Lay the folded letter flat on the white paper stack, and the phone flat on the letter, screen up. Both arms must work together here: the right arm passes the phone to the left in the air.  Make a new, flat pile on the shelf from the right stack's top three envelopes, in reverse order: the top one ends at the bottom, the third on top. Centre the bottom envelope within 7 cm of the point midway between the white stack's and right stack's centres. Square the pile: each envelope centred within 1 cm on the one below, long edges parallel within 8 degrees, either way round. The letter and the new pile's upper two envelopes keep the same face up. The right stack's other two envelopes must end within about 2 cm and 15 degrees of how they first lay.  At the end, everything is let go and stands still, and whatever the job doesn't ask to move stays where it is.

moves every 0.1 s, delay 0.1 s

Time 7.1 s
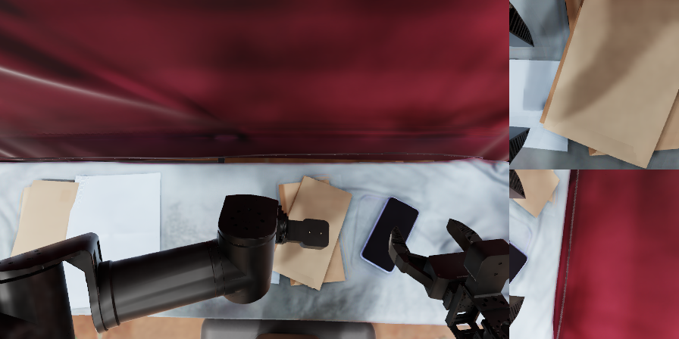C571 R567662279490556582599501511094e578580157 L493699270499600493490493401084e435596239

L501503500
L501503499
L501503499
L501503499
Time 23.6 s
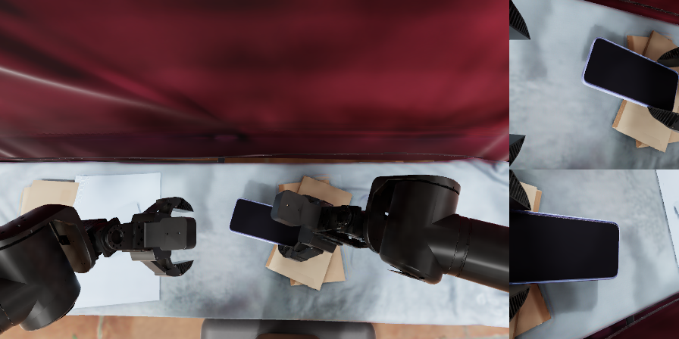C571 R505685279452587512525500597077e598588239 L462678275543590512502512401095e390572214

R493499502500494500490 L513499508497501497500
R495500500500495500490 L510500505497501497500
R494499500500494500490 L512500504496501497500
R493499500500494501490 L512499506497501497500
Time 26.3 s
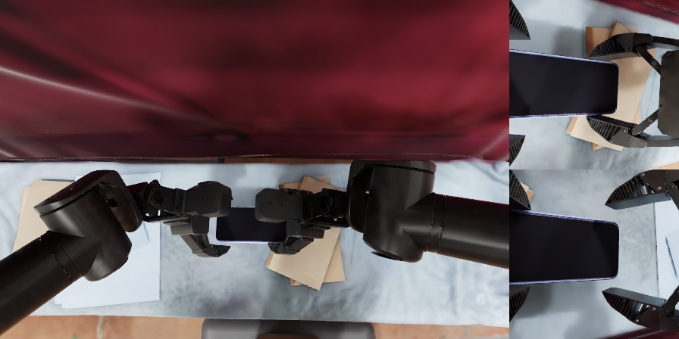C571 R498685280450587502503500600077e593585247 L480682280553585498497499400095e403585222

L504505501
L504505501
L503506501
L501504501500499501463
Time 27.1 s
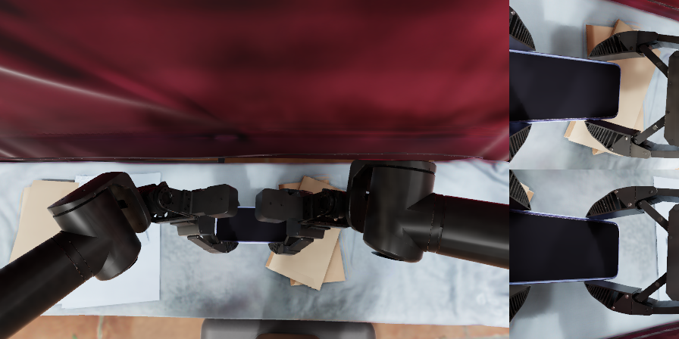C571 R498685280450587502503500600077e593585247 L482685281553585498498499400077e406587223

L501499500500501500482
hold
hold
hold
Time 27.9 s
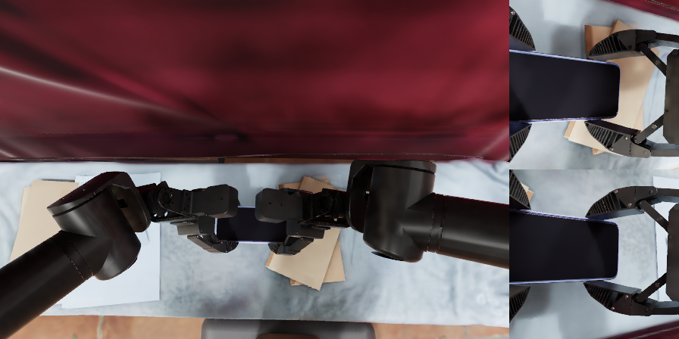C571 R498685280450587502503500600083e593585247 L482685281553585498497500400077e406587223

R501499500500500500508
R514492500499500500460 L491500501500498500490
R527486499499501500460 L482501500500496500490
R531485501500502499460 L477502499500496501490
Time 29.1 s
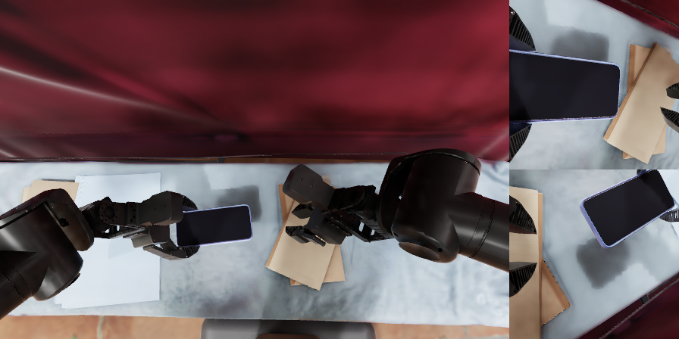C571 R511680280455589510545513588031e600587237 L459685279553584507512500401077e396578216

R503503498493518499500 L466503497499494501490
R504504498493519499500 L467503496499494501490
R505504499493519500500 L466502497500494501490
R506505499493519500500 L466502497500494501490
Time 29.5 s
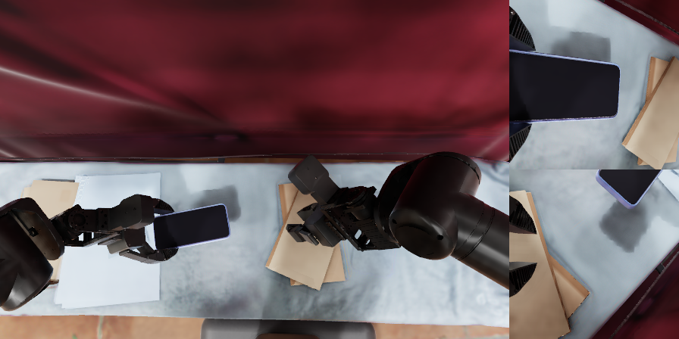C571 R512681280460591513567520572031e595593230 L447686278553584511520500402077e392574213

R507506498493519499500 L466503497500495501490
R505505497493519499500 L466503497500495501490
R506505498493519499500 L465502497500494501490
R506505498493519499500 L466502497499494501490
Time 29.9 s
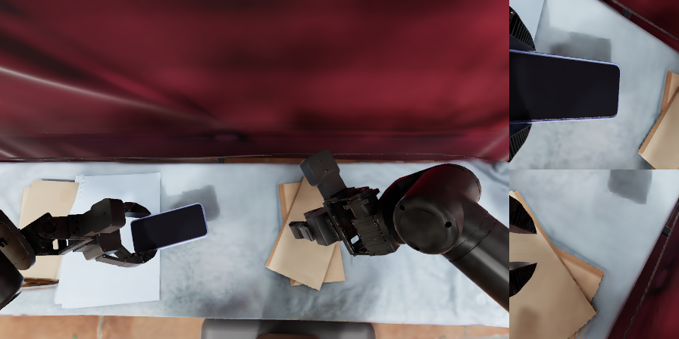C571 R515683281465593515586525546031e589597221 L433686277551584515528500404077e390571211

R506506498493519499500 L466502496499494501490
R505505497492519499500 L466502497500495501490
R506505497492519499500 L465502497500495501490
R506505497493518500500 L466502497500494501490
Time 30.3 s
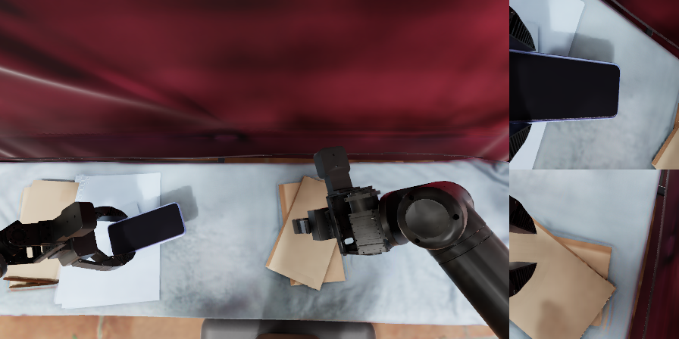C571 R517684281471594515594526522031e582600215 L422687276550584518534500406077e389570210

R506506497493519500500 L465502497500494501490
R505506498493519499500 L465502497500494501490
R504505497493519499500e495501494 L468503497499493501490
R504504497493519499500e500500496 L472505497499491500490
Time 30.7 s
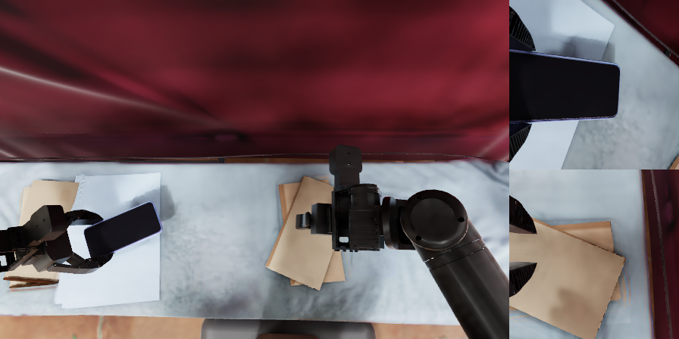C571 R519685281475596513596526493031e574602210 L409688275548585522542500409077e389570210

R505506496493516498500 L476510497500494500490
R500504496494514500500 L479513497
R501503497496512500500 L483512500
R503508497497508499500e509499503 L488511502
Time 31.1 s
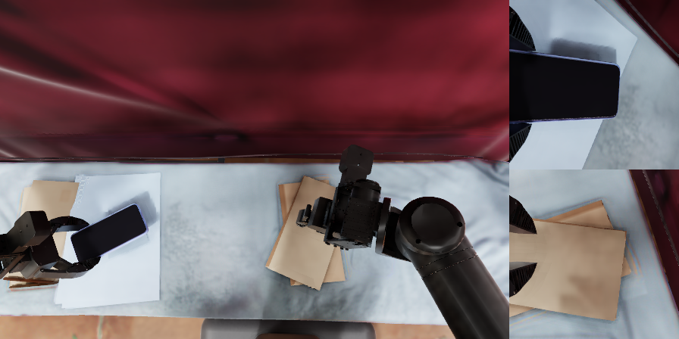C571 R520687280479597510592523469031e572602209 L401691274547585525547499412077e392574211

R502511497498505500500e516498508 L493511501
R504511498498502498500 L497509501
R500508498 L497507500
R500507499499502500500e508499506 L496506500
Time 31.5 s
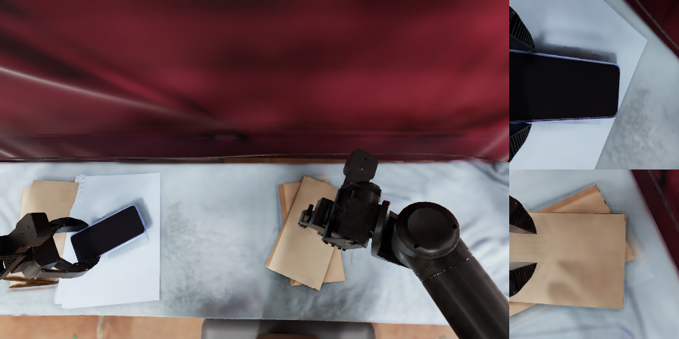C571 R522690280481598509590521462031e575601210 L399695274547585525548500412077e396579214

R501507499e512498507 L496507500
R503508499499501499500 L497507501
R501507499 L497505501
R500504499 L497503500500500501518
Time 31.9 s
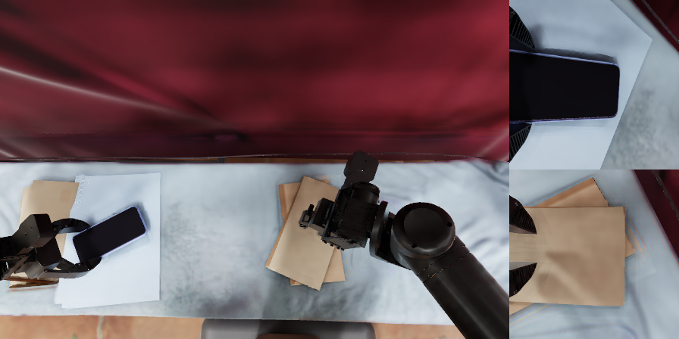C571 R522693280481598509589521460031e577601212 L399698274547585525548500412077e400582218

Re504499502 L497501500500500501518
Re505499501 L498500499500500500515
L498500499500500500508
L498501498
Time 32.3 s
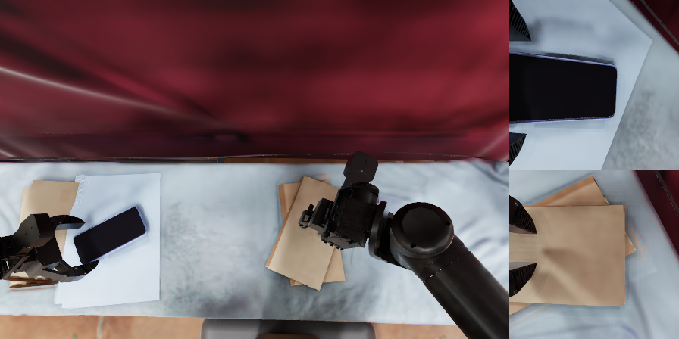C571 R522693280481598509589521460031e578601213 L399698274547584526547500412094e401583219

hold
hold
hold
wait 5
R501501499 L500497500
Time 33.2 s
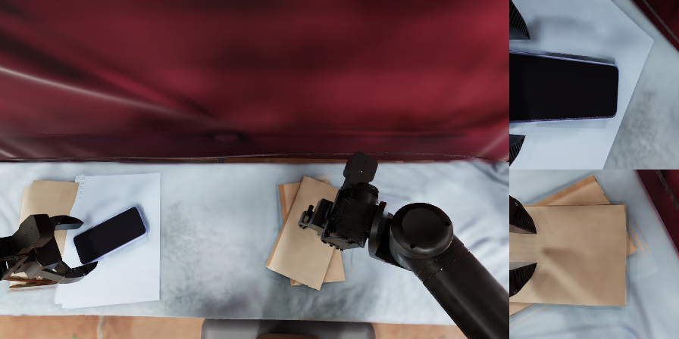C571 R522693280481598508589521460031e578601213 L398698274547585525548500412095e400583219

R502502498 L500495500
R502503498 L500493502
R502504497e510498504 L500493502
R503504497e512497506 L500492502
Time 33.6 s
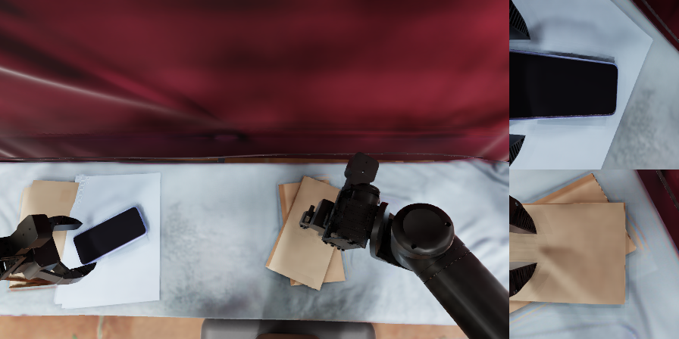C571 R523694280481598508589521459031e579601213 L398697273547585525547500412095e398581216

R503503498500498500500 L500493502
R500502499 L501493502
R500502500 L501492502
R500502500 L500492502
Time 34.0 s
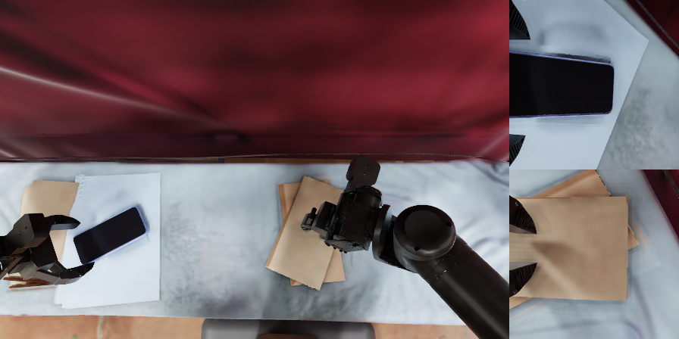C571 R524695279481598508589521460031e582600214 L398694273547585525547500412095e395578214

R499502500 L500493502
R499502500 L500493502
R500500500 L500500500
L500500500
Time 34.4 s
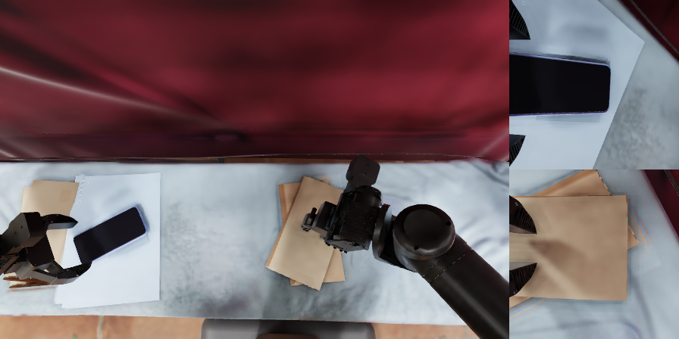C571 R524696279481598508589521460031e582600215 L398692273547585525547500412095e393576212

hold
R500498499 L500498502
L500499502
R500500499 L500499503
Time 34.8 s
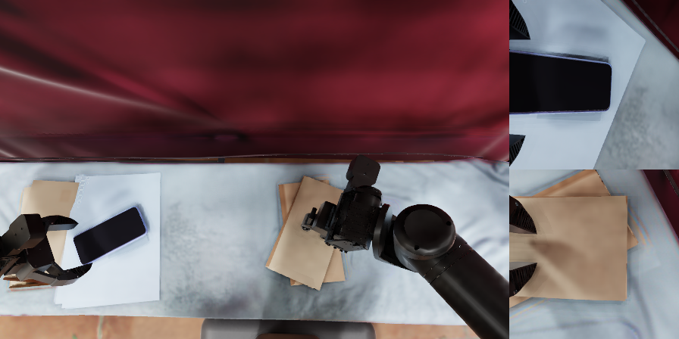C571 R524696279481598508589521460031e582600215 L398693273547585525547500412095e393576212

R500501499 L500498503
L500498503
L500499502
hold
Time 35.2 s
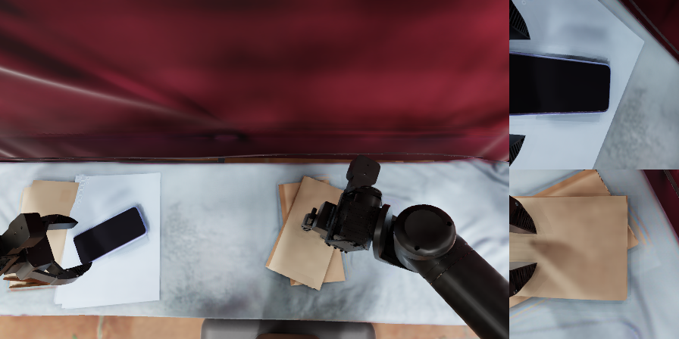C571 R524696279481598508589521460031e582600215 L398692273547585525547500412095e393576212

hold
R500502500
R500503500
R500500500
hold
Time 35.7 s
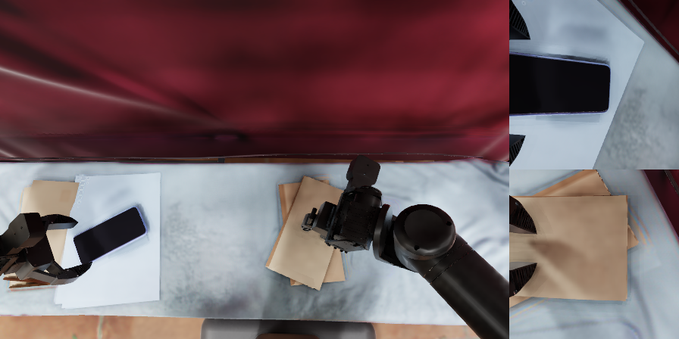C571 R524696279481598508589521460031e582600215 L398692273547585525547500412095e393576212

hold
R500498499
R500497499
hold
R501500501
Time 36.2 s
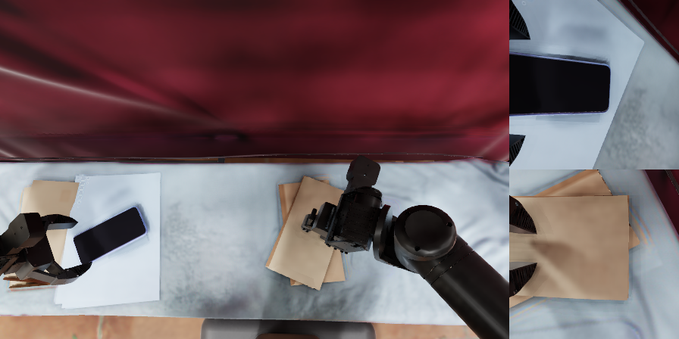C571 R524695279481598508589521460031e582600214 L398692273547585525547500412095e393576212

R501501501
hold
hold
hold
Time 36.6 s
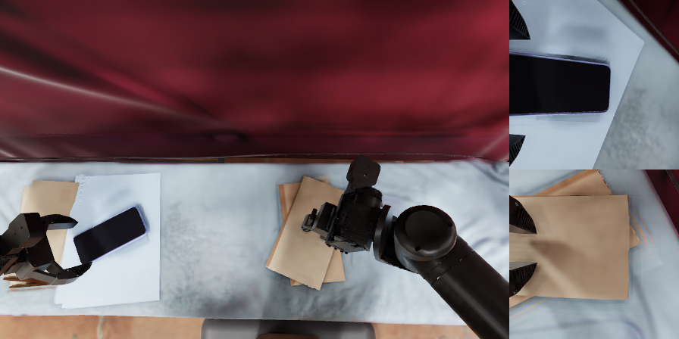C571 R524696279480598508589521460031e582600214 L398692273547585525547500412095e393576212

hold
R500501501
R500502500
R500503500
R500500500
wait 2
R500498499
R500498499
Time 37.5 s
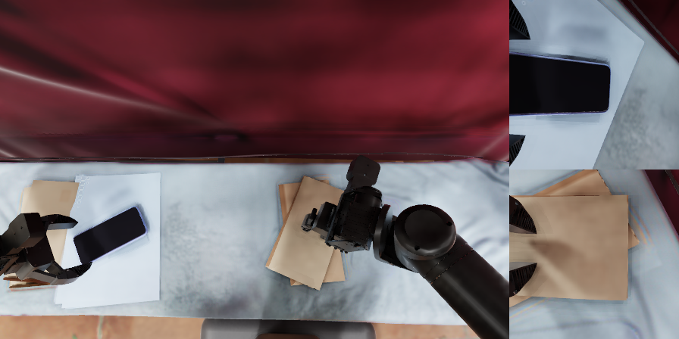C571 R524696279481598508589521461031e582600215 L398692273547585525547500412095e393576212

hold
hold
R500501499
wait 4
R500502500
R500503500
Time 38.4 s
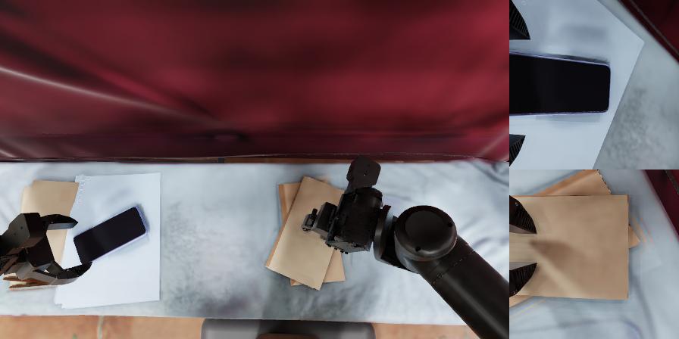C571 R524696279481598508589521460031e582600214 L398692273547585525547500412095e393576212

R500500500
hold
hold
hold
hold
R500501500
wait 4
R500499500 L512492502497498501460
R500496500 L525485503495496501460
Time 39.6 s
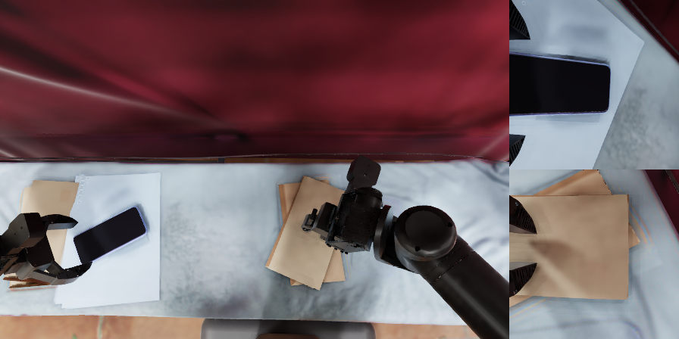C571 R524696279480598508589521460031e582600214 L399692274546585525549500413093e393575211

R500496500 L527484500496499500460
R502497500 L531493498495499500460
R504499498 L533498501494496501467
R505499498e511497502 L540497504494495500477
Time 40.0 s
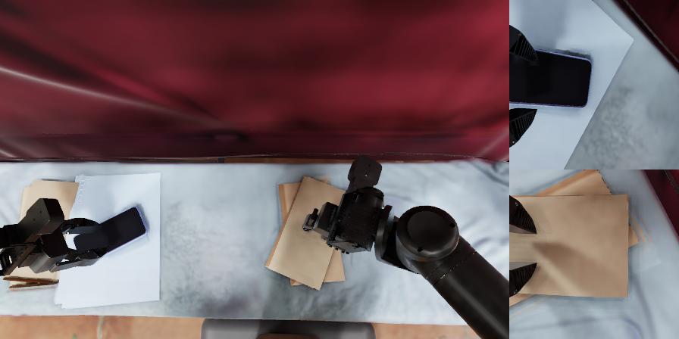C571 R525695278481598508589521460031e583600214 L409688275543588522554494416043e387568208

R502499498e510497503 L527498501496498500488
R502498501 L527497502497498500500
R501498500 L532499504495495501500
R504498499 L542497505494495500500
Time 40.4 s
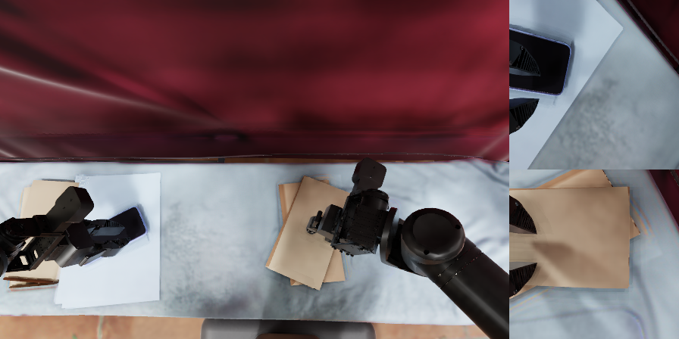C571 R527695277481598508589520460031e586599214 L419688276540590518559490420026e388568209

R502499499 L530497504497498500500
R502499499 L529497504497498500500
R503498498 L532499503494496501500
R504499498 L542497505494495500500
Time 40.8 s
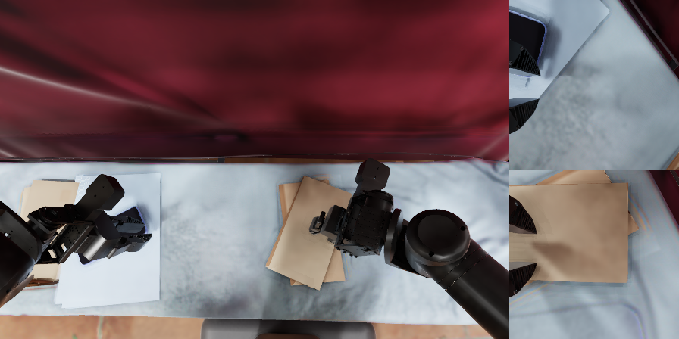C571 R528695277481598508589521460031e587599214 L431688278537592514564485425026e390572210

R502499499 L528497505497497500500
R502498499 L528497504497497500500
R503498498 L532499504494495502500
R504499498 L543497505494496500500
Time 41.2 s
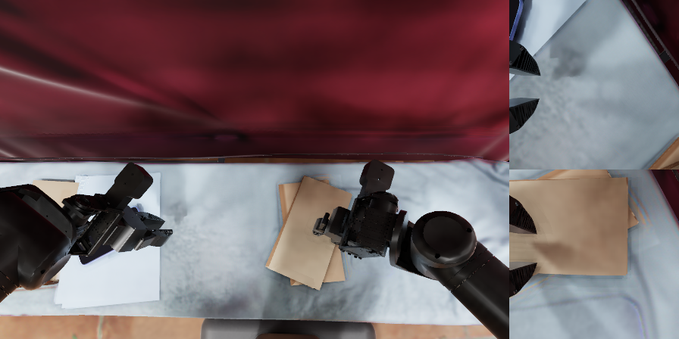C571 R530695276481598508589521460031e589598213 L443688279534593509570481431026e396578213

R502499498 L529497506497498500500
R502499498 L526498505497497500500
R503498498 L532499504495495501500
R504499498 L540498505494495500500
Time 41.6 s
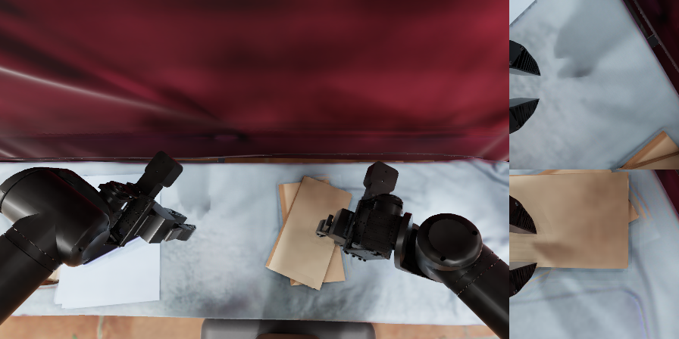C571 R532695275481598508589521460031e590598212 L455687281533594505574478437026e404586217

R502499499 L526498504496497500500
R502499499 L525498504496497501500
R503498499 L530500503494495502500
R504498498 L540497506494494500500
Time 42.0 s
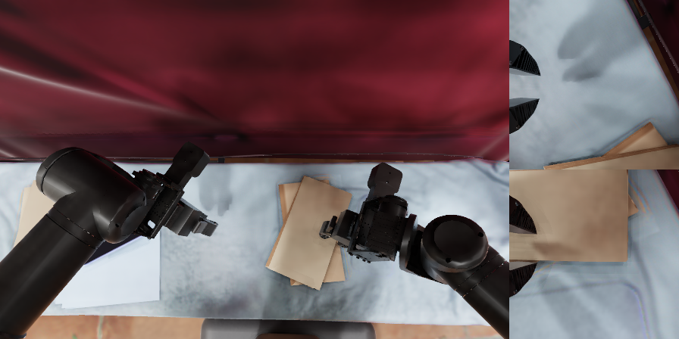C571 R533695275481598508589520460031e591598211 L467687282531595500578475443026e415593222

R501499498 L524498505497496500500
R501499498 L524498505497497500500
R503498498 L528500504494495502500e531507518
R505499498 L539498506494494501500
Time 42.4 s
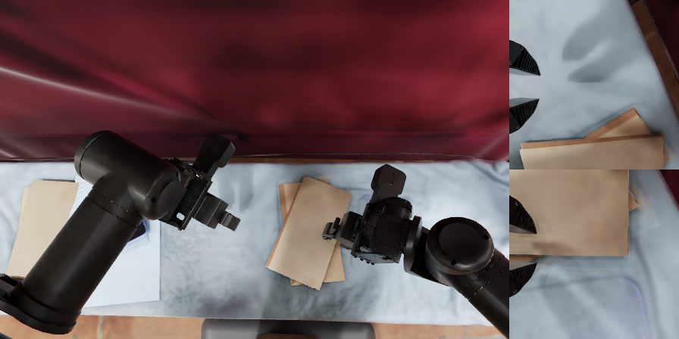C571 R535695274481598508589521460031e592597210 L479687284530595495582472450026e427597227

R502499499 L524498506496496501500
R501500499 L524501504495496500500
R501501499 L527505504494494502500
R502502499 L530503503494495501500
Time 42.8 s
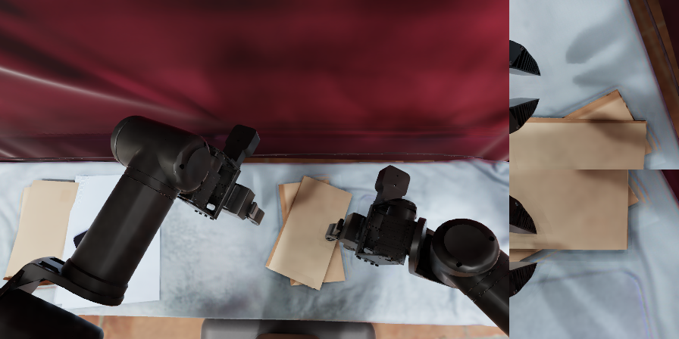C571 R536695273481598508589521460031e593597210 L491687286528595490586470458026e440599234

R500502500 L523508502497498500500
L516512502
R497501501 L515513499
R497500501 L513510499e501496511
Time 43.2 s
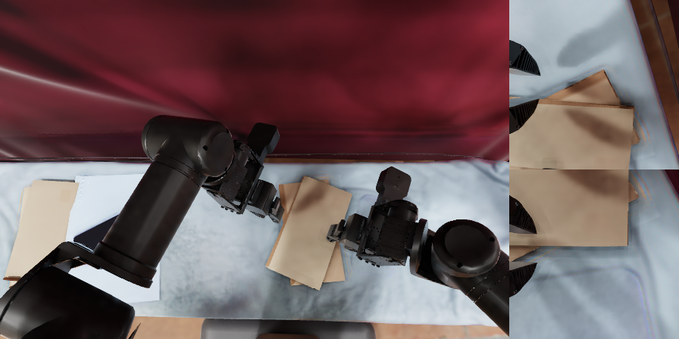C571 R537696273481598508589521460031e594597210 L500690287528595487587469462026e447598239

R497500501 L510508499e497495511
R497500501 L502508500
R497500501 L503506500
R498499501 L505505500
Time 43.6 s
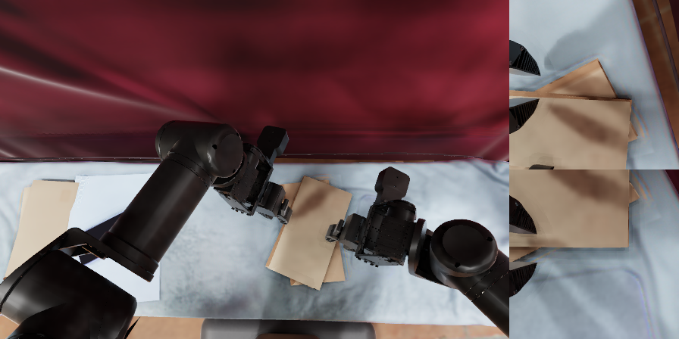C571 R536696273481598508589521460031e593597210 L504693287528595487587469462026e448596243

R498499502 L506505500
R498499501 L504503499e494495509
R497500501 L502501499e490495509
R495500502 L494502501
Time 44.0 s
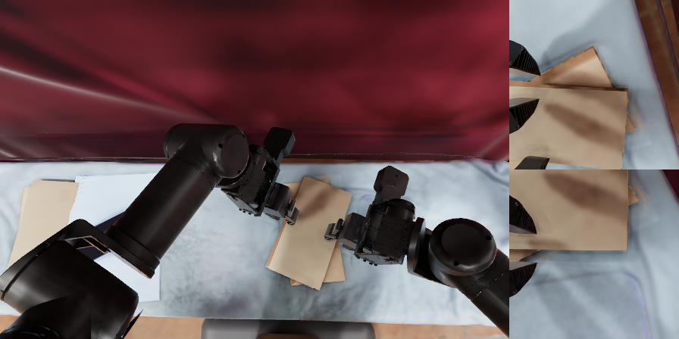C571 R536696274481598508589521460031e593597210 L507694287529595487587468462026e448596245

R496500502 L497501500
hold
hold
hold
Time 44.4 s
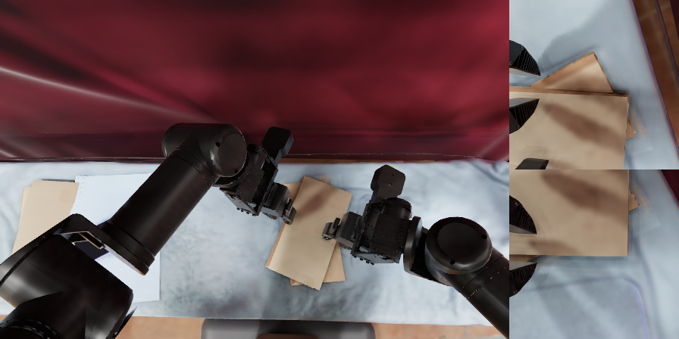C571 R534696274480598508589521460031e592597211 L506695287528595487587469462026e447595246

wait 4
R500500502500499499500 L499503502
R499500505 L498505504500499500500
R495500506 L497505502
R492500505 L499503500
R490500503 Le494496507
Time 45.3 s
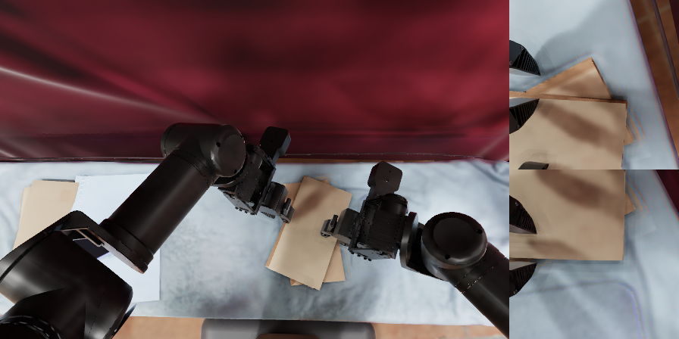C571 R533696276481598508590520461031e590598213 L505696288528595488587469463026e447594247

R491500504 Le493495508
R491500504 L495502501
R491500505 L498501499
R493501504
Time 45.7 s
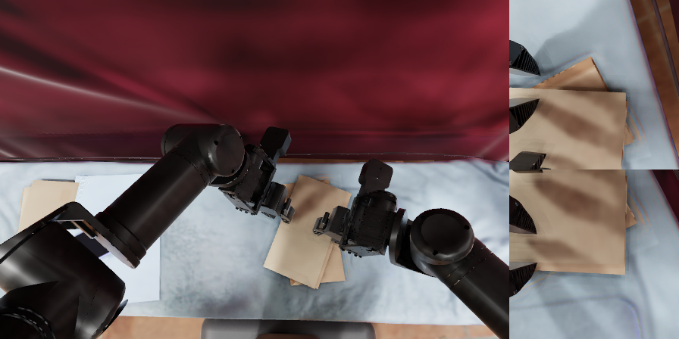C571 R529696277481598508590520461031e588598214 L505696288528595488587469463026e445593248

R495501503 L501500498
R495501503 L503500498
R493500504 L504501498e498497505
R493500503 L505500498e498497505
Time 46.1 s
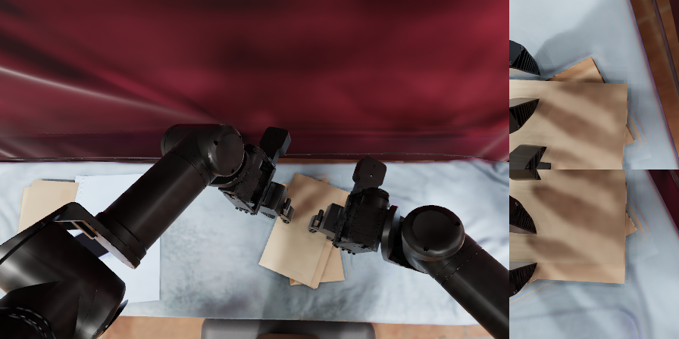C571 R527696278482598508590520461031e586599216 L506696288528595488588469463026e445593249

R493499502 L503500498
R494497502 L503498498
R495496502e505498503 L504496498
R496487501e509497501 L504487498
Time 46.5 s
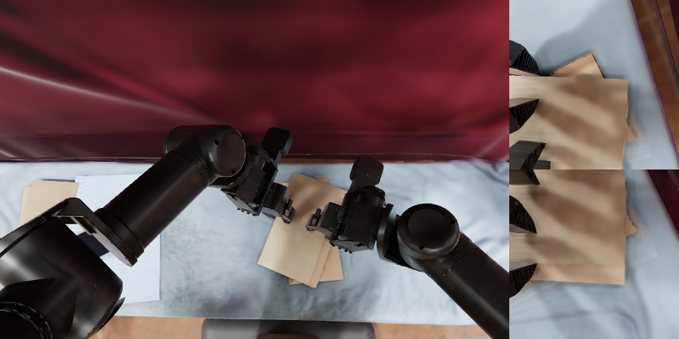C571 R527696279483598507590519461032e585599216 L506696288527596488588470463026e444593249

R496479502 L504479498
R495484503 L504486499e491498501
R496494502 L505495498e494497503
R496497501 L504498497
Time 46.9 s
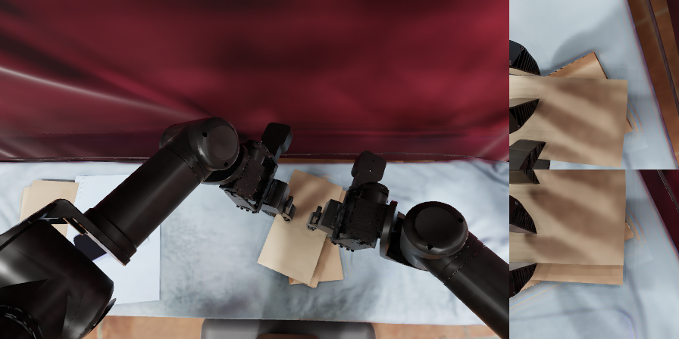C571 R527692279483598507590518461032e587598216 L506691288527595488588470463026e442593249

R495497501 L504498498
R496497501 L504498498
R496497501 L504498498
R496498502 L504499498
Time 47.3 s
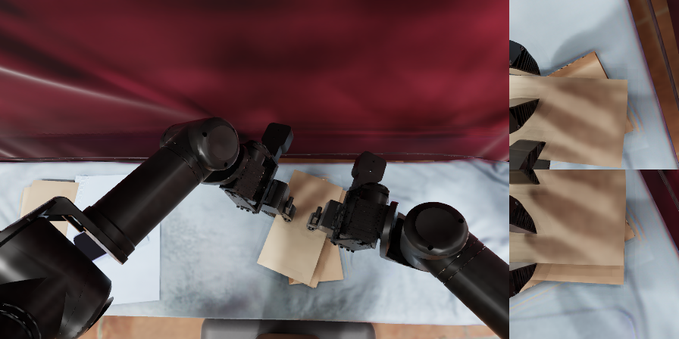C571 R526692279483598507590519461032e587598216 L506691287527595488588470463026e441592249

R496498502 L504499498
R482498501502498503500 L489498496499498499500
R468497501502496505500 L474498495499496499500
R465497500501496505500 L472500494499496499500
R467498500501496504500 L474499494500496499500
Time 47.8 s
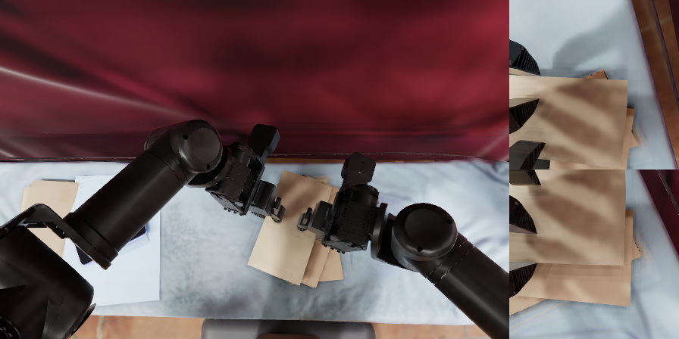C571 R519691279479597508591522464032e585599217 L498691287527595489589470466026e436593247

R465499499502495504500 L472498493500495499500
R467498499502495504500 L473500493499496499500
R467498499501496504500 L474500494499496499500
R464498500501495504500 L471499495500495498500
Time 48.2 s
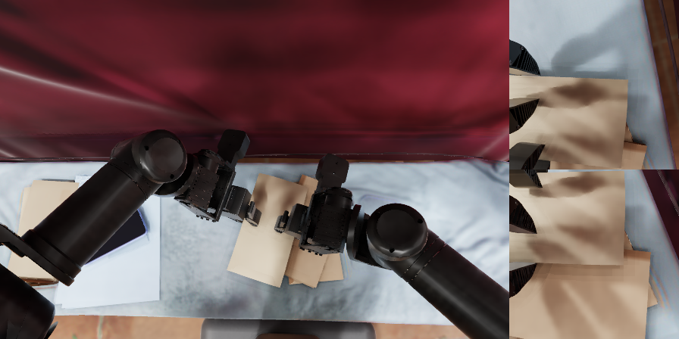C571 R507691278475596509592527470032e579600220 L486691285528596490591470471026e426592241

R467498500501495504500e489499515 L473499494500496499500
R468503500501496504500e489498517 L475504494500496499500
R468509500501496504500 L475509495500496498500
R469508499501496504500 L475510493499496499500
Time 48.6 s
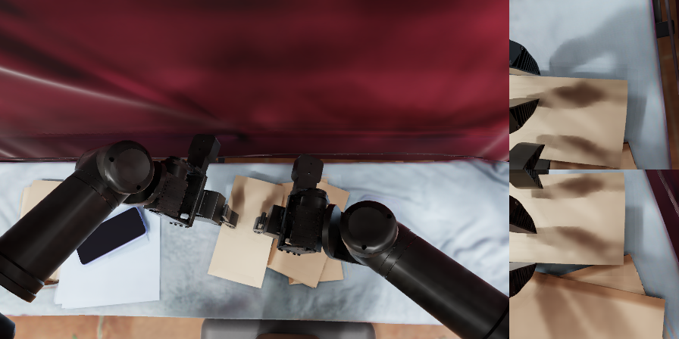C571 R495693278470595508592531476032e573600225 L473693284529595493592470477026e417590237

R476509499501497503500 L483510494499497499500
R480511499500497502500 L487512495499498499500
R485508499e491496514 L491510496
R489504500500499502500e497497512 L496506497
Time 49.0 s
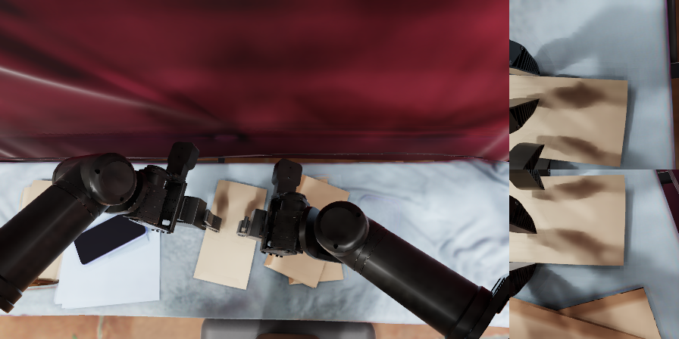C571 R487697277467594507592534480032e567599229 L465697282529595493593470480026e414589235

R496501501 L499502499
R501499500 L498500500
R505498499 L495499501
R507498498 L491499502
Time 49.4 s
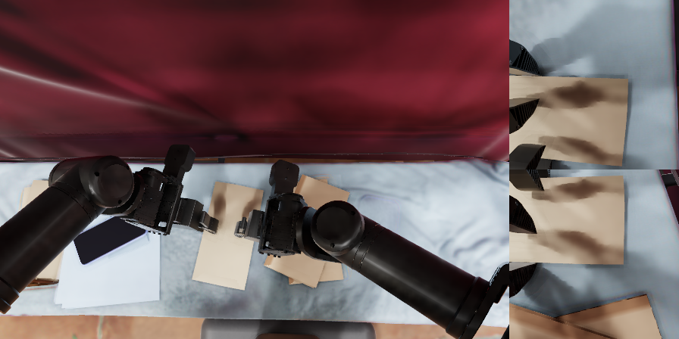C571 R486698277465594507592535481032e567599231 L464698282531595493593469481026e413588235

R507490497 L489489502
R507480498e520499500 L490479503
R518483499500502499500e526498498 L508483505
R532492499500503497500 L524492504501503500500
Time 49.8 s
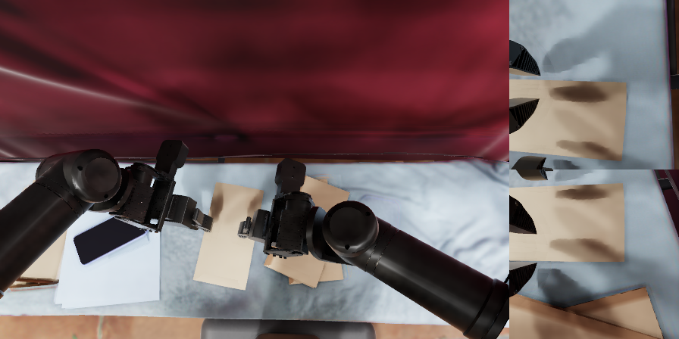C571 R489692277465593507591536480031e573599230 L461693283530595493593469481026e411587235

R537497497499504496500 L535495502500505499500
R523498498500502498500 L521496504
R523498499500503498500 L520497505500502500500
R531498497499504498500 L524499504500503501500
